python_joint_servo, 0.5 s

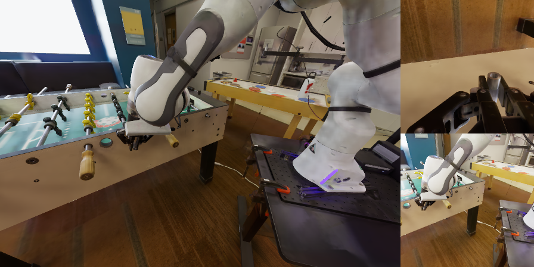R joints 11 41 -5 -104 15 165 39, 734 70 70, 36 6 -93, 67 68 30, 17. Camera 415 423 415, 11 -83 -55, -98 -17 5
arm.servo_j([0.185, 0.714, -0.085, -1.811, 0.256, 2.883, 0.677])
arm.gripper.move(0.017)

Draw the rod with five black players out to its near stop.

arm.servo_j([0.195, 0.690, -0.075, -1.861, 0.270, 2.901, 0.688])
arm.gripper.move(0.034)
